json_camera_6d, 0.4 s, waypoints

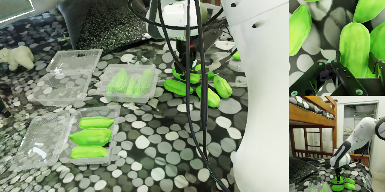R 164 -88 1060, 10 75 66, -57 59 -58, 47. Camera 724, -10 -74 -67
{"arm": {"position": [0.164, -0.088, 1.060], "rotation": [0.818, 0.313, -0.482, -0.565, 0.589, -0.577], "gripper": 0.047}}

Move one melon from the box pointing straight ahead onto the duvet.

{"arm": {"position": [0.160, -0.088, 1.078], "rotation": [0.832, 0.330, -0.445, -0.549, 0.600, -0.581], "gripper": 0.012}}
